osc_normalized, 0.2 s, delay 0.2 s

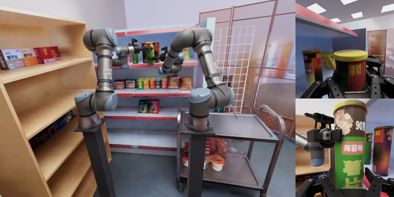R 625 -4 74, 28 96 0, 96 -28 0, 84. L 628 -16 160, 42 -91 0, -91 -42 1, 68. Camera -821 -194 237, 92 15 -37, 14 -99 -7

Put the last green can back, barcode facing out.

[-0.041, -0.265, 0.000, 0.001, -0.002, -0.066, -1.00, -0.008, -0.145, 0.002, 0.001, -0.007, 0.274, 0.02]
